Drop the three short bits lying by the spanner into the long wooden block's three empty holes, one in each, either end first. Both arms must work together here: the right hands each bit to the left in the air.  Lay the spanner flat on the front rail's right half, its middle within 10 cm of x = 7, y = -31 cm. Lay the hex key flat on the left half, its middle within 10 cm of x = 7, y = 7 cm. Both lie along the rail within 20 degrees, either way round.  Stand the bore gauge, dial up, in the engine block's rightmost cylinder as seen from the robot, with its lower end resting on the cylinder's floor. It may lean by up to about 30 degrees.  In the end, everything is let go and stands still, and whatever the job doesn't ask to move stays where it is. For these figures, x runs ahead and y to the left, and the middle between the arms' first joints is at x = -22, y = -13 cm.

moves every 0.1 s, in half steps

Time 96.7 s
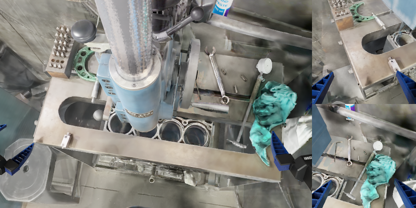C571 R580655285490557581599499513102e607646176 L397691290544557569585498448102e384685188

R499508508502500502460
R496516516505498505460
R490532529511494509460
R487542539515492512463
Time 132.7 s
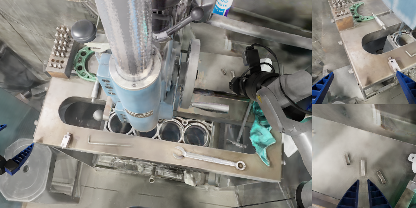C571 R567713344491585552598500517013e595657247 L397691290544557569585498448102e384685188

R499500508
R500498504
hold
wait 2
R500504504
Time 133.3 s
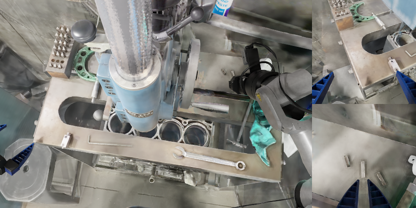C571 R567713345491585552598500518013e594657248 L397691290544557569585498448102e384685188

R499506508
R499508508
R499504506
R500506504
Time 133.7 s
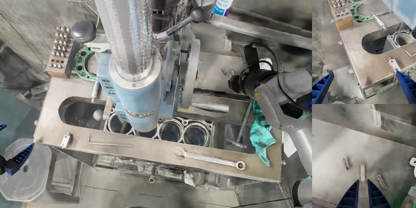C571 R567714346491585552598500518013e593658249 L397691290544557569585498448102e384685188

R499506506
R499508508
R497506506
R498506504
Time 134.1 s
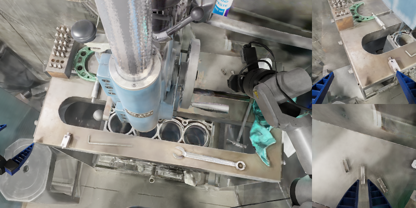C571 R567716347491585552598500518013e592658250 L397691290544557569585498448102e384685188

R500508504
R500510504
R500508502
R500506500
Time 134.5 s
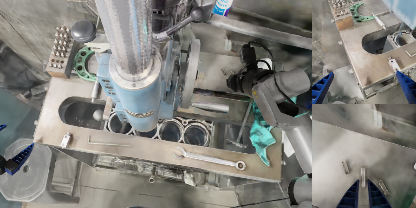C571 R567717348491585552598500518013e592659250 L397691290544557569585498448102e384685188

R500506498
R500508498e504494499
R500508498e504494499
R504502500
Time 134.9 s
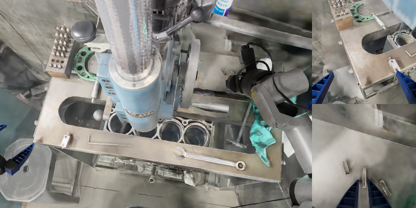C571 R566718348491585552598500518013e592658250 L397691290544557569585498448102e384685188

R504504499
R502506498
R502506498
R500500500
